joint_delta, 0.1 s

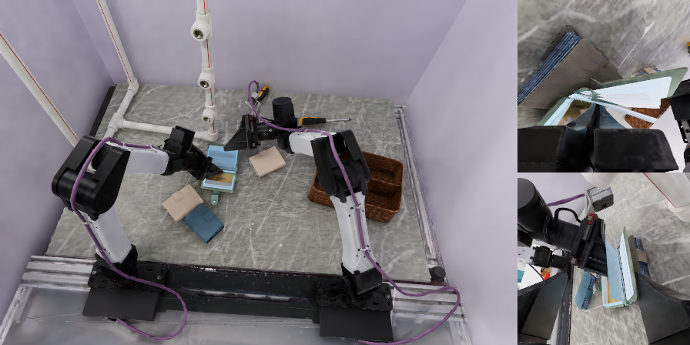R joints 26 134 88 21 -66 31, 396 67 112, -7 98 -17, 60 -9 -80, 88. L joints -19 102 47 2 14 -75, 352 108 36, 48 -42 -77, 61 -47 63, 0. Camera -180 -46 910, 52 2 -85, 7 -100 2

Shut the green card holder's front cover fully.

R494519524504506494500 L499521537520466469500
